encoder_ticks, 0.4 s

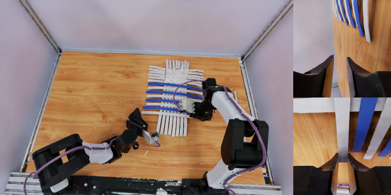R joints -2 109 71 -56 -7 -86, 316 -323 24, -6 14 -99, 99 -10 -7, 14. L joints -59 111 36 57 -29 75, 320 1 76, 85 -44 -29, -31 4 -95, 24. Camera 49 -48 855, 41 1 -91, 2 -100 0
2030,3283,2854,1414,1963,1074,14,1382,3307,2455,2691,1713,2899,24

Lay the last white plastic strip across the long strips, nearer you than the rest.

2030,3283,2854,1414,1961,1075,0,1485,3015,2468,2226,1869,2793,24
